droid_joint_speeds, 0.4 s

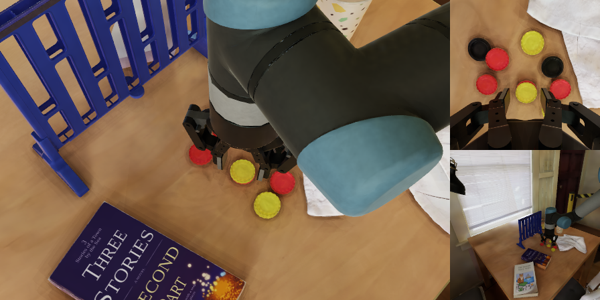R joints -188 -60 109 -139 -90 48, 582 50 32, 0 0 -100, -83 -55 0, 42. Camera 414 219 536, 35 -29 -89, -63 -77 1

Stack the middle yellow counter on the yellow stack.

[0.00, 0.01, 0.00, -0.01, 0.00, 0.00, 0.50]
